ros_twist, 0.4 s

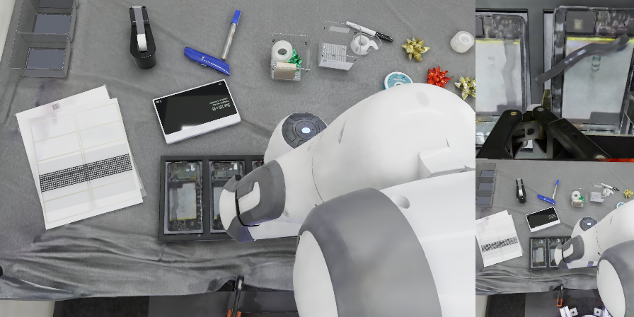R 391 46 44, 0 -1 -100, -2 100 -1, 76. Camera 154 182 899, 35 -7 -93, -1 -100 7

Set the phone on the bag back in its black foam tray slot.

twist: {linear: {x: -0.001, y: -0.001, z: -0.004}, angular: {x: 0.00, y: 0.00, z: 0.00}}
gripper: {position: 0.036}
